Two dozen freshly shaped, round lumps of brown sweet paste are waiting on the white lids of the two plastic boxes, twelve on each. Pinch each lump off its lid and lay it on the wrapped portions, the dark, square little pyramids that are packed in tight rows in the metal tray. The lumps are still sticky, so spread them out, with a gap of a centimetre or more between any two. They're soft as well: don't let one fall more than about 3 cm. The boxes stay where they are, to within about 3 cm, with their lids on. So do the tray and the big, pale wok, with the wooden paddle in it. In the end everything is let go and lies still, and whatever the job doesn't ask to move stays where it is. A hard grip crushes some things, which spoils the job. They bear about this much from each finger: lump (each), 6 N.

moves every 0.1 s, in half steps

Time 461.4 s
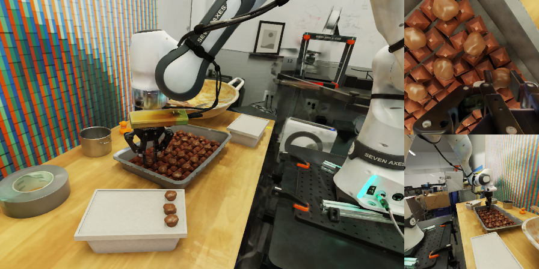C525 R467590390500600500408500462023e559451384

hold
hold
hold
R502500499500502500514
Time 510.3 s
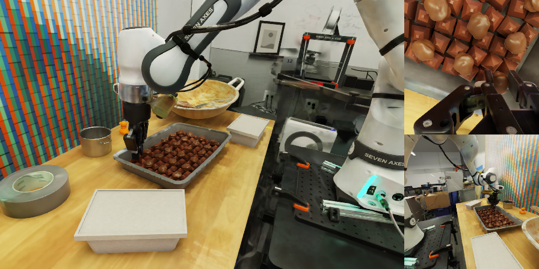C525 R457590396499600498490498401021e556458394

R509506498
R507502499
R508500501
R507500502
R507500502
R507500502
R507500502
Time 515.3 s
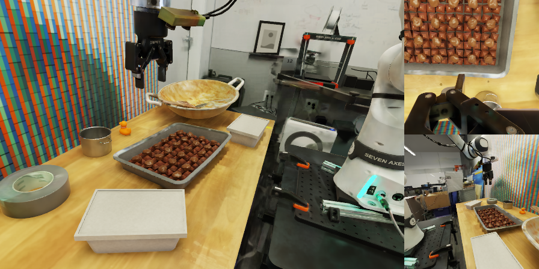C525 R469535391500600503455503411081e583433382

R505512481492504499500
R500518480492502499500
R495514481493502501500
R492508486494500502500
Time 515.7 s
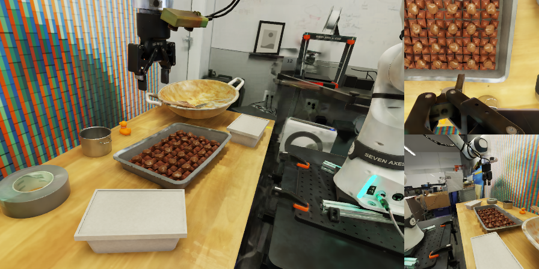C525 R471536390501600501453502412081e584432382

R489506489
R488504491
R489502496
R489502499
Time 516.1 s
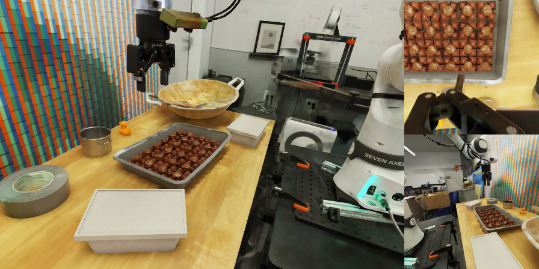C525 R470537389501600500453500412081e584433382

R491500502
R494500502
R497498502
hold
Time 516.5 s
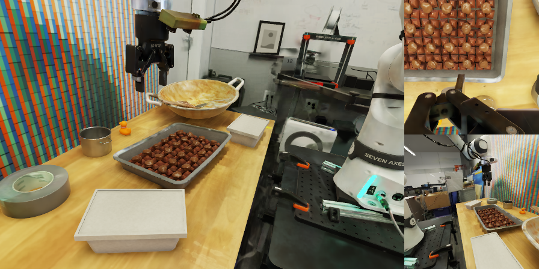C525 R470537389500600500454500411081e583433382

hold
hold
hold
hold
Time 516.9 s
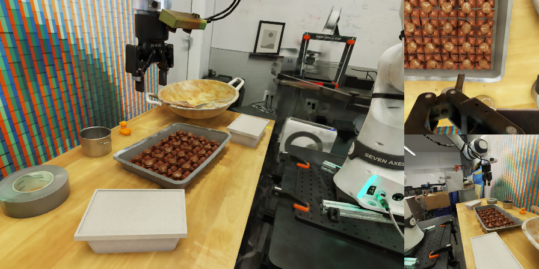C525 R469537389500600500454500411081e583433382

hold
hold
hold
hold
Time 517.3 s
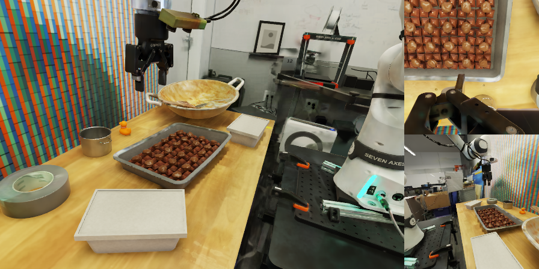C525 R469537389500600500454500411081e583433382

hold
hold
hold
hold
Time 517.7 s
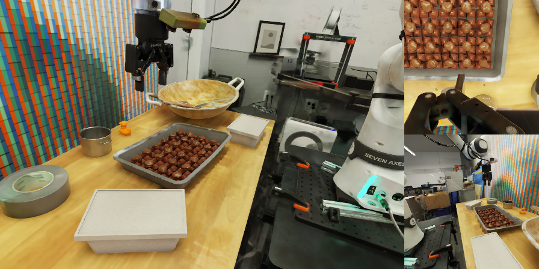C525 R469537389500600500454500411081e583433382

hold
hold
hold
hold
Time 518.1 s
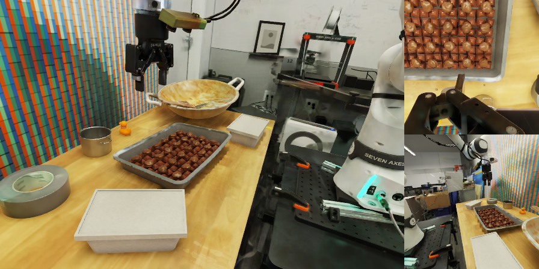C525 R469537389500600500454500411081e583433382

done
